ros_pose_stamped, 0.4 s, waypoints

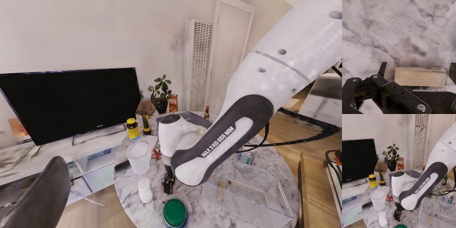R 548 319 19, -2 -2 -100, -41 91 -1, 88. Camera 331 530 527, 65 -61 -44, -69 -72 -3
pose: {position: {x: 0.5479, y: 0.3194, z: 0.0187}, orientation: {x: 0.208, y: -0.978, z: 0.008, w: 0.011}}
gripper: {position: 0.0883}

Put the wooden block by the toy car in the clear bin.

pose: {position: {x: 0.5576, y: 0.3274, z: 0.0099}, orientation: {x: 0.203, y: -0.979, z: 0.000, w: -0.001}}
gripper: {position: 0.0886}
